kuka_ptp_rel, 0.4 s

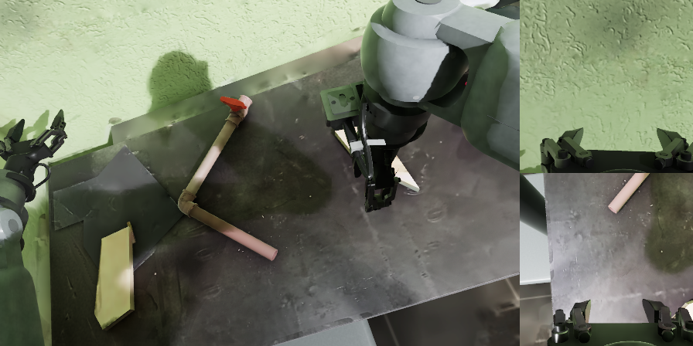R joints 28 -3 -68 123 12 -36 -78, 289 -322 240, -4 17 -98, 99 -8 -6, 63. L joints 54 -79 -31 -98 -5 30 9, 653 224 254, 96 -13 -25, -14 -99 0, 89. Camera 71 -239 854, 44 9 -89, -25 -94 -22

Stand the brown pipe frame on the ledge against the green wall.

R: PTP_REL {A1 -1.54, A2 12.11, A3 -1.31, A4 -4.62, A5 -1.42, A6 -0.30, A7 1.16}
R: GRIP(62.5)
